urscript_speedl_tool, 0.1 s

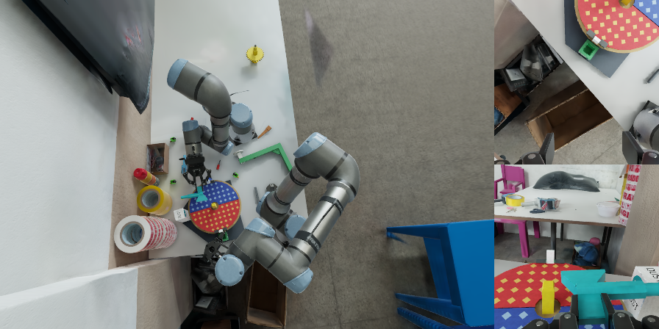R -226 1243 219, 13 35 -93, -98 -12 -18, 25. L -47 1038 -83, 0 100 1, 58 -1 82, 66. Camera 1429, 0 96 26, 100 0 0

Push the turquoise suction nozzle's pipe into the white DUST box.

speedl(in_tool([-0.006, -0.013, 0.043, 0.10, 0.08, 0.06]), a=5) # right
rq_move(255) # right
speedl(in_tool([0.000, 0.000, 0.000, 0.00, 0.00, 0.00]), a=5) # left
rq_move(62) # left
